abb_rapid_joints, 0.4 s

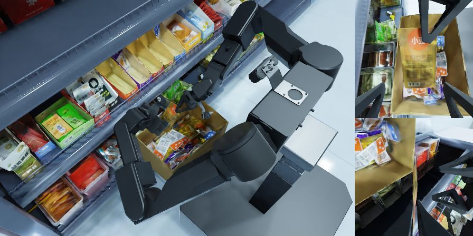R joints -82 23 114 -114 16 20 26, 357 63 530, 35 71 -62, -2 66 75, 5. L joints 35 -40 -34 93 65 -65 -67, 384 147 531, 3 -66 -75, -99 6 -9, 83. Camera -86 559 1455, 38 -42 -83, -74 -67 0
T_ROB_R: MoveAbsJ [-81.8,22.6,114.3,-114.0,15.6,19.8,26.3], vmax, fine, tool0;
T_ROB_R: g_MoveTo 5.1;
T_ROB_L: MoveAbsJ [34.8,-40.2,-33.8,92.7,65.4,-64.5,-67.2], vmax, fine, tool0;
T_ROB_L: g_MoveTo 83.5;

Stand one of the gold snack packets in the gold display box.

T_ROB_R: MoveAbsJ [-81.8,22.8,114.2,-114.1,15.6,19.7,26.9], vmax, fine, tool0;
T_ROB_R: g_MoveTo 2.5;
T_ROB_L: MoveAbsJ [32.7,-39.5,-32.4,94.3,61.7,-62.6,-66.1], vmax, fine, tool0;
T_ROB_L: g_MoveTo 84.3;
